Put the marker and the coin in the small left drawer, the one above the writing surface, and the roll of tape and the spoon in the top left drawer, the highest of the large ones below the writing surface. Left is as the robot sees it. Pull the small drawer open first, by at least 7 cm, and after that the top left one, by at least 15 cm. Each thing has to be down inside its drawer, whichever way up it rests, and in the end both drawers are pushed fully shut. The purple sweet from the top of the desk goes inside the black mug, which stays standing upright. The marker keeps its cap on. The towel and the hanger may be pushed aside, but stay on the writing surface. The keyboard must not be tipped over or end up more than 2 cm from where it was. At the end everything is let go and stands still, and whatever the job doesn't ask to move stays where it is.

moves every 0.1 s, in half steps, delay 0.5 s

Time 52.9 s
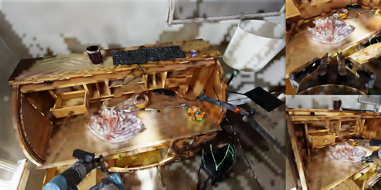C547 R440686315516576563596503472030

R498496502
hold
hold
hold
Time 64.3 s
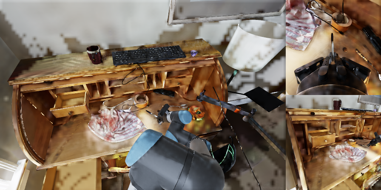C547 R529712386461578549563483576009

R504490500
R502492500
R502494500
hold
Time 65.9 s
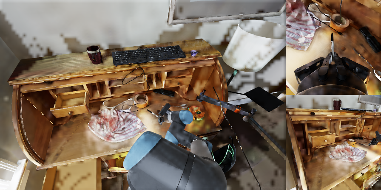C547 R531706384463578551564482574009

R474326377501488488491
R466350378501490488491
R463380390499490490491
R466414410500492492491
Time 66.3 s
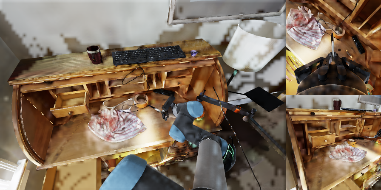C547 R533674373466580549559477578009

R476450441500494496491
R490480475
R500498494
hold
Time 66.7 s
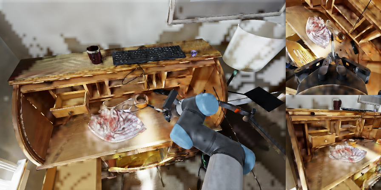C547 R528640349469582547551472582009

hold
hold
hold
hold
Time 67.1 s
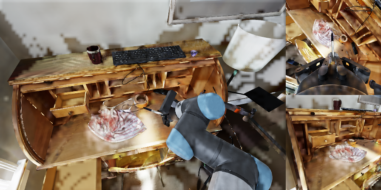C547 R525634342470583547548471583009

R494504506500500498491
R481506521498496494491
R458508541497492490491
R432510562497486486491
R405512582501484480491
R378514598503480476491
R348516605506480474491
R316516607509478475491
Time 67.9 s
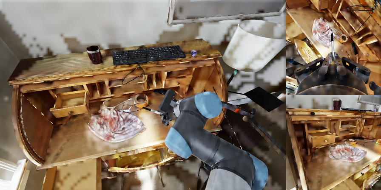C547 R522635345471584545545471584009

R286516603515480475491
R263514593519480477491
R244514574523482481491
R233512550523482487491
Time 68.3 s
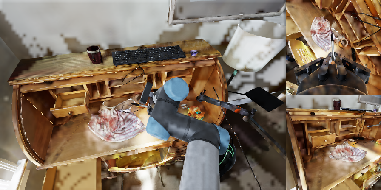C547 R505637358477587543533466588009

R233512524523484491491
R246510502524486495491
R271510484522488497491
R306506474520490499491
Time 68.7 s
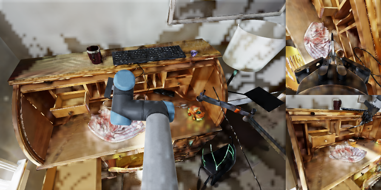C547 R460641378485586550513452587009

R352504473514492501491
R409502482510496501491
R457500493
R488498499
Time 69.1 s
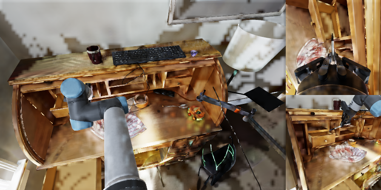C547 R419643380484579559504441581009

R496496500
R496498500
R496498500
R496498500
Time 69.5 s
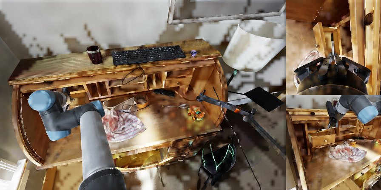C547 R394645376481574564500435576009

hold
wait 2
R496504506500488492491
R493510514501478482491
R491516519500470474491
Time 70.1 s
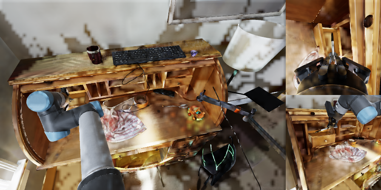C547 R394644376481574565500434575009

R493518520500472474491
R493518518500470474491
R493518520500470474491
R495518520500470474491
R495518520500472474491
R493520516501472476491
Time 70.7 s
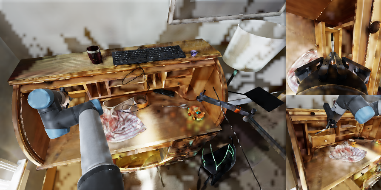C547 R393646378481576563483435574009

R491522515499470476491
R487522511499468476491
R485522509499468476491
R490522507499480484491
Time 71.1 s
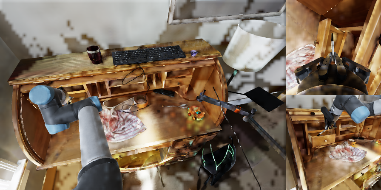C547 R391649382482578560459439568009

R496518504500492494491
R500514502
R500510502
R502508500
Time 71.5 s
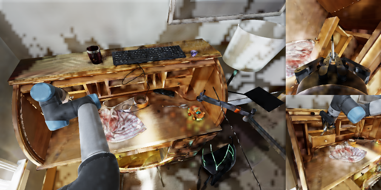C547 R388653384483581556436448557009

R502506500
R502506500500500498514
R502506500500500498510
R502506500500500500510
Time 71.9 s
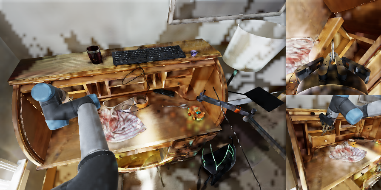C547 R388655385483581556433449554009

hold
hold
hold
R502490494
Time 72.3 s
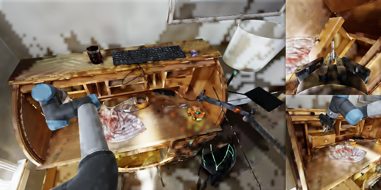C547 R388655385484581556433450554013

R503480488
R505470482
R503476486
R501476484500506504505
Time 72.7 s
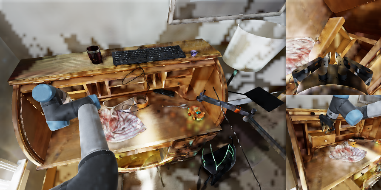C547 R388656385484581556433449554018

R503476480500510508505
R505470476499512510505
R504470474501516514508
R502470472501520516508
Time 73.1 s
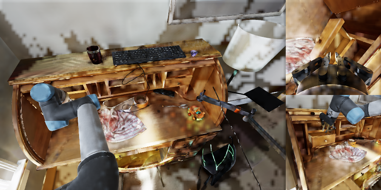C547 R389653383484582556433450554018

R502474474501522516508
R502474474501520516509
R504474474501522518509
R504474474501520518508
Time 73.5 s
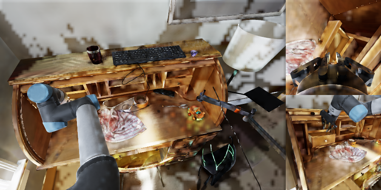C547 R389650380483581556438447558024

R501480484501512510500
R500488492
R498492496
R500492498
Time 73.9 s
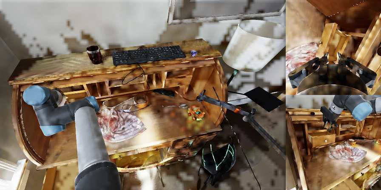C547 R390647376483580558452442566036

R498492498
R498492498
R500494498
R500494500
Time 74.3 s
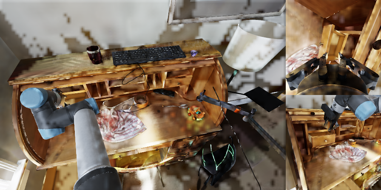C547 R391645374483579559460439569040

R500496500
hold
hold
hold
R510504503498504502500
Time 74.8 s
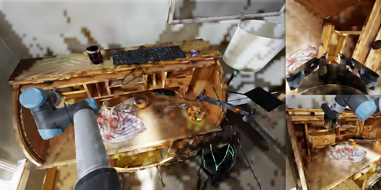C547 R390645373483579559460439569040

R539512514494512504500
R582526527491526511500
R627540538485540515500
R665552542481554519500
R697558540477564523500
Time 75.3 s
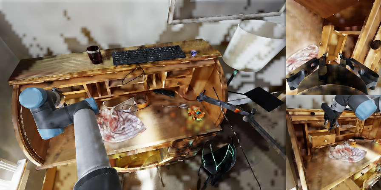C547 R390644373483578560461439569040

R720566531478574527500
R735572516476580530500
R742574499476586530500
R743574481476588532500
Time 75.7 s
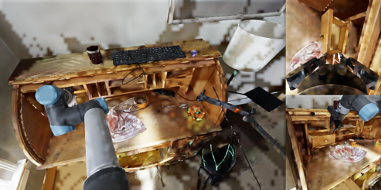C547 R406649379488581557478442578040

R734572466480590529500
R721568450482588529500
R699562440484584527500
R676556435483576525500
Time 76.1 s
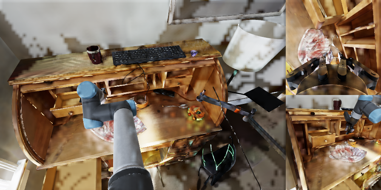C547 R446661384498588548526454585040

R646550435485568523500
R617540441489556519500
R585530451493544512500
R552520469494526506500
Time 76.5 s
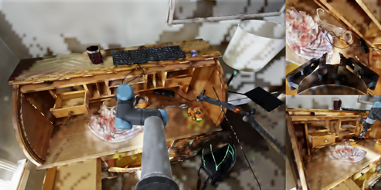C547 R488674377505593535576474560040

R523510485498512504500
R506504494
hold
hold
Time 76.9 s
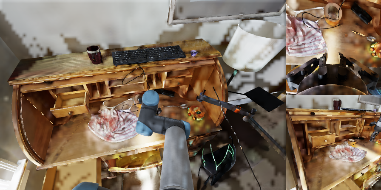C547 R514682366504597526596489526040

hold
R507508516498504500500
R524524561496516504500
R543550614494528508500
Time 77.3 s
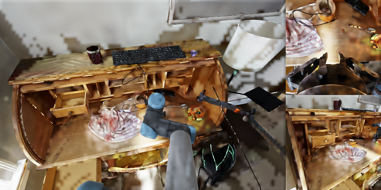C547 R518684364504597525598492518040

R555580649493538510500
R555600653491540511500
R548602629493538508500
R531578586494526506500
R514542537498512504500
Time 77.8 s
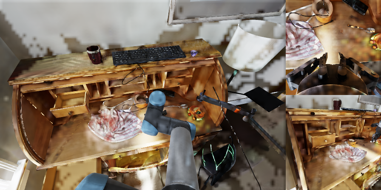C547 R521686370504597523599493512040

R505516510
R502506500
R502504502
R500504500
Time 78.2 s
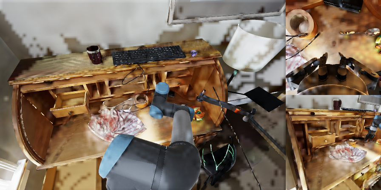C547 R530702395503598518599499488040

R500504500
hold
hold
hold
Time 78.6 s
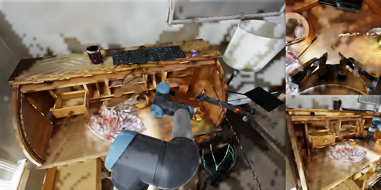C547 R531705398502598518599500485040

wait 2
R500510508498500500505
R503518516500500500505
R503522518500500500505
R501518516500500500506
R501516516500500500506
R499516516500500498505
R499514514
R499512512500500500505
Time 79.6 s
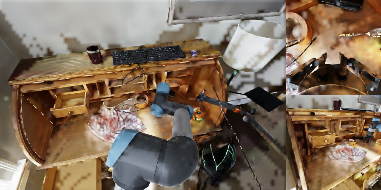C547 R532707400502598517599501485045

R499512512500500500505
R499512510500500500505
R499510510
R498508508
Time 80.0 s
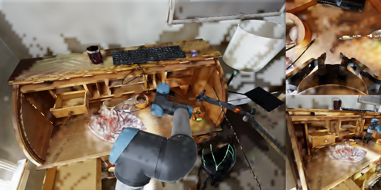C547 R532710402502598517599500485051

R498508508
R496506506
R496506504
R496506504
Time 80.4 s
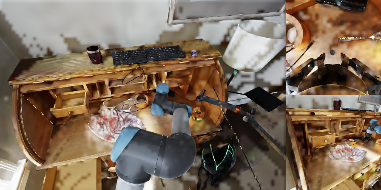C547 R533712404503598517599500485056

R498508502
R498506502
R498504502
R496506502
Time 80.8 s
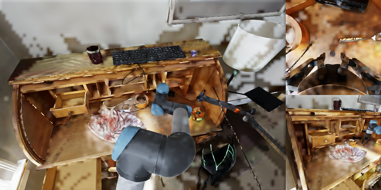C547 R533714405503598517599500485056

R498506502
R498506502
R498502502
R498504502
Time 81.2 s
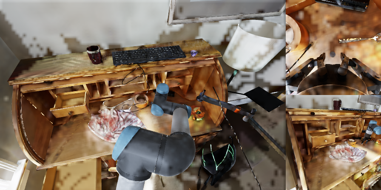C547 R533715406503598517599500485056

R498504504
R498506504
R498504502
R498504502
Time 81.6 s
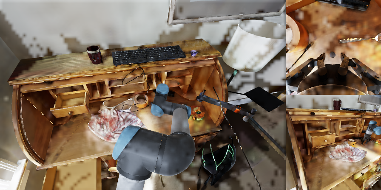C547 R533716406502599517599500485056

R498504502
R498506502
R496504502
R496504502
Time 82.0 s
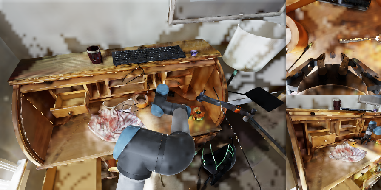C547 R533716406502599517599500485056

R498502500
R498500500
hold
hold
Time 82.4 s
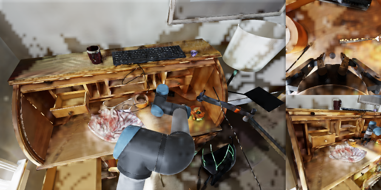C547 R533717406503599517599500485056

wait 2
R498500500500500500494
R498500500500500500494
R500500502500500500489
R500500502500500500494
R500500502500500500489
R500502500500500500493
R500502500500500500489
